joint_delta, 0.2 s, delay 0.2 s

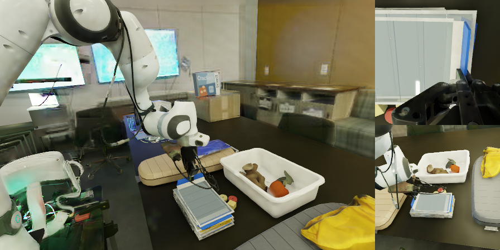R joints 13 40 7 -116 -12 157 26, 554 208 83, 2 0 -100, -4 100 0, 4. Camera 299 -452 546, 34 89 -29, 92 -38 -7

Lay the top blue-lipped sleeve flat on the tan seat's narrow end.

R466349543464538374474497
